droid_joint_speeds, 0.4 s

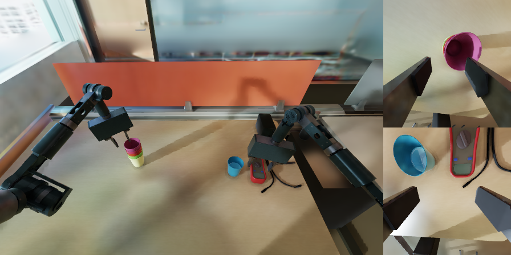R joints -48 67 57 -78 46 100 36, 581 -278 155, 3 13 -99, -17 -98 -13, 80. L joints -135 -86 116 -67 -27 100 -54, 678 333 203, 7 -12 -99, 49 -86 14, 49. Torso joints 140. Base. Camera 104 1 809, 74 2 -67, 1 -100 -1

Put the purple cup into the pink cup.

[0.00, 0.00, 0.00, 0.00, 0.00, 0.00, 0.00, 0.00, 0.34, 0.16, -0.10, -0.97, -0.06, 0.56, -0.22, 0.00, 0.000, 0.000, 0.000, -0.002]
